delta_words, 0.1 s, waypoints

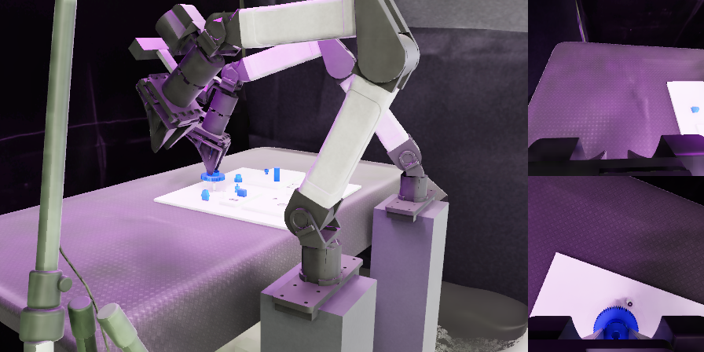R -129 320 1295, -42 91 8, 21 1 98, 30. L -181 183 919, -63 67 40, 53 -1 85, 28. Camera 382, 0 25 97, 100 0 0

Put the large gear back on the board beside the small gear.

R right 31 up 19 away 68 tipaway 1 cw 9 tipleft 2 close 10 L down 1 tipaway 0 open 1
